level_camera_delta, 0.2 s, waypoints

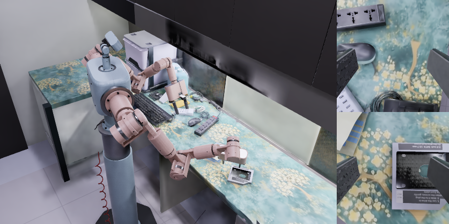R 349 1213 1270, 15 88 45, 94 0 -33, 82. L 89 1140 1692, 28 91 -31, -73 -1 -68, 81. Camera 1292, 0 56 83, 100 0 0

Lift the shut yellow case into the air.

R500500500500500500501 L521516583500453505501
